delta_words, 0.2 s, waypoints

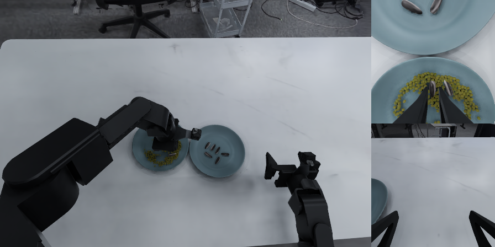R 341 683 249, -4 38 92, 100 0 4, 99. L 1 726 291, 26 96 -4, -13 -1 -99, 15. Camera 755, 5 89 46, 100 -6 0

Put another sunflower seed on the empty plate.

R right 0 L down 2 tipaway 0 close 1
